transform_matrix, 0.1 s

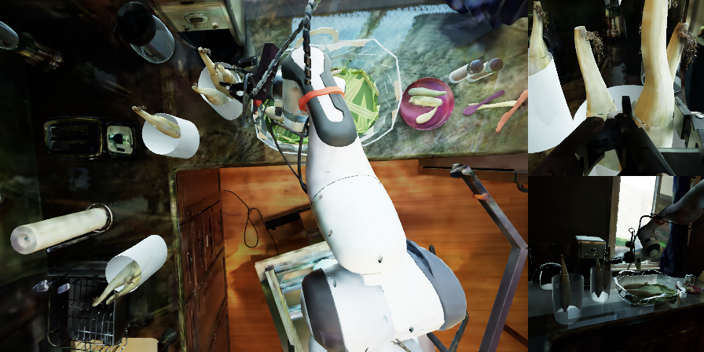R 779 125 410, 53 80 -27, 83 -56 -3, 38. Camera 490 51 1066, -4 9 -100, -31 -95 -7
matrix: 0.174 0.827 0.535 0.779 0.210 -0.562 0.800 0.125 0.962 -0.027 -0.271 0.410; gripper: 0.038

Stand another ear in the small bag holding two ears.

matrix: 0.156 0.837 0.525 0.777 0.192 -0.547 0.815 0.127 0.969 -0.026 -0.246 0.398; gripper: 0.000
